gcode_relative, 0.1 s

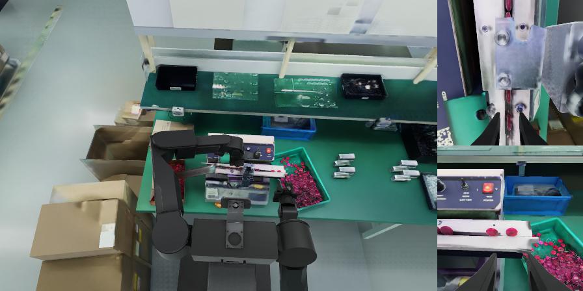R 334 -236 313, 96 3 -29, 2 -100 -1, 28. L 416 -22 323, 0 -9 -100, -100 2 0, 17. Camera -180 45 1502, 51 2 -86, 6 -100 1

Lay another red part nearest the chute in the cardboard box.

T1 G91 G1 X0.0 Y0.0 Z0.0 A0.0 B0.0 C0.0 S29.3
T2 G91 G1 X0.4 Y0.7 Z-8.7 A0.1 B0.3 C0.1 S18.2
